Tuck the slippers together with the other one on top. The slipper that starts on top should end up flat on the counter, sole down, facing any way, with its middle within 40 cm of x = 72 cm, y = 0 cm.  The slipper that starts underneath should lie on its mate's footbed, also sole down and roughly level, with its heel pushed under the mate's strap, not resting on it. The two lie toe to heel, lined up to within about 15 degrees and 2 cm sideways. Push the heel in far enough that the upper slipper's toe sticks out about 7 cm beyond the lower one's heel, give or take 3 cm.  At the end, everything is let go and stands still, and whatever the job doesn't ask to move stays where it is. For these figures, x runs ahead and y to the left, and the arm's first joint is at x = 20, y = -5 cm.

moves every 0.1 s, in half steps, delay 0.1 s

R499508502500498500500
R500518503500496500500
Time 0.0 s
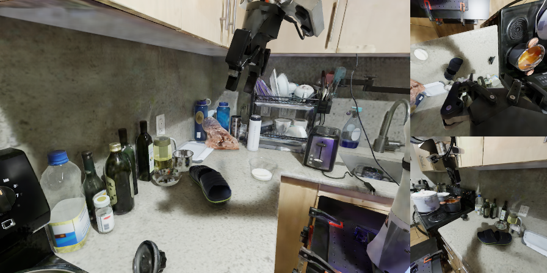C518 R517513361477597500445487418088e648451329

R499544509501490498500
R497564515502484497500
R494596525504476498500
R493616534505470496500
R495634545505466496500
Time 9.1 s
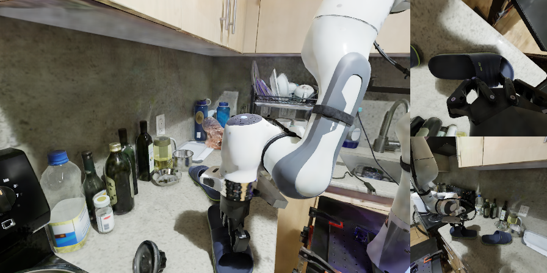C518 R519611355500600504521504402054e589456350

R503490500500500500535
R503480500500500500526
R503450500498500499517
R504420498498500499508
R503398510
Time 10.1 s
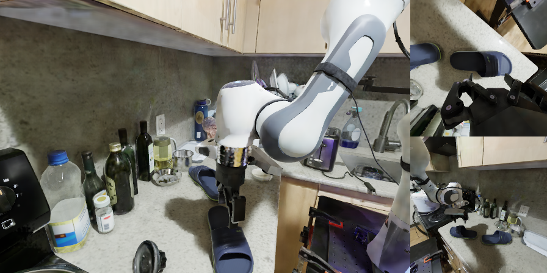C518 R516592367501600503522503403088e601451349

R476502664483488496500
R469514664483488496500
R461522661483488496500
R456526660481488496500
R452526659481488496500
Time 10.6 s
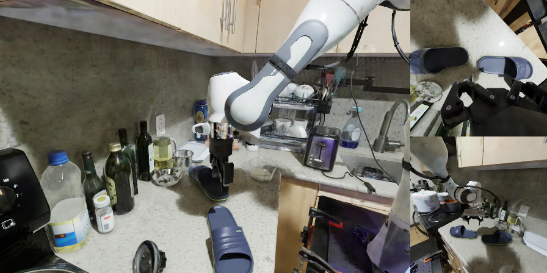C518 R513591399503600497527496404088e595455359

R451524661480486498500
R447524663481486499500
R445522662480488501500
R445522659480488501500
R444522654480488501500
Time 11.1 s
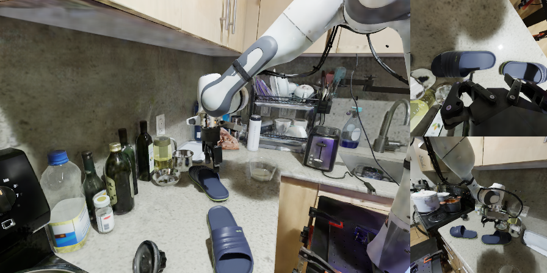C518 R508593428507599491532489406088e585464372

R448522634482488502500
R449522615482490505500
R454520583484492506500
R458516561487492505500
R464512538488494506500
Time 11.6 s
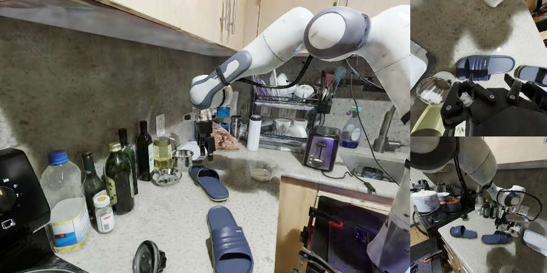C518 R504595453511598485535482408088e577480386

R468508521488494506500
R476506510490496508500
R481504503490496508500
R484502499491496509500
R486502495491496509500
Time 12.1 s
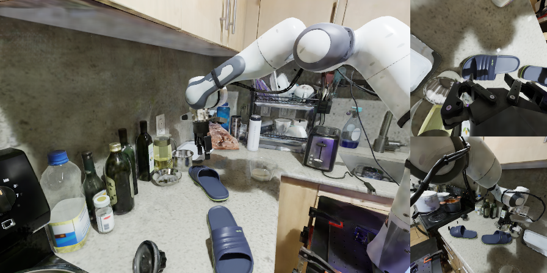C518 R501596456511598484536481409088e575485389

R487502494491496509500
R487502494491496509500
R492502494493498507500
R493502495494498505500
R495502497
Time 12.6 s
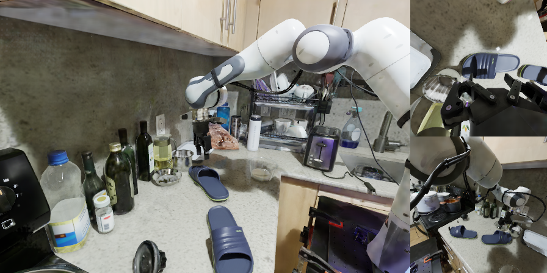C518 R500596456509598482538480410088e575486390

R497500498
hold
hold
hold
hold
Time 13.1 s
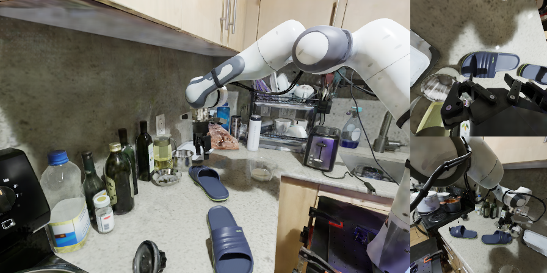C518 R500596455508598480539479410088e575487391

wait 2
R501510498
R501522498
R502548494
R501570491
R500578490
R499576492
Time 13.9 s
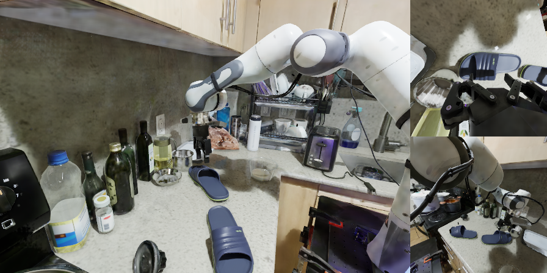C518 R500603454509597479538477411088e574489392

R500560493
R499542494
R500522497
R498510499
R498502499505502503460
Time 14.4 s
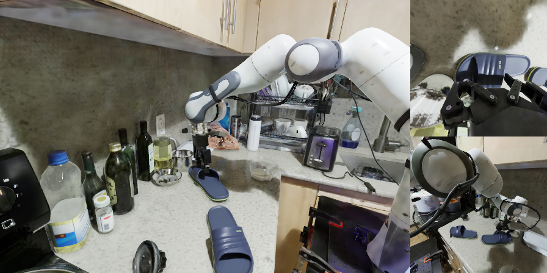C518 R501611453509597479538477411088e572493393

R498500499505502503460
R498500499505502503460
R498498499503502502460
R502498497503502502460
R503496495503502500460
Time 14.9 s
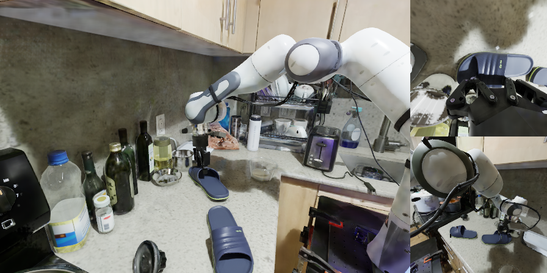C518 R500612454508598480538478410058e572492393

R503496495503502500460
R503496495503502500460
R503496495
R502496497
R502496497
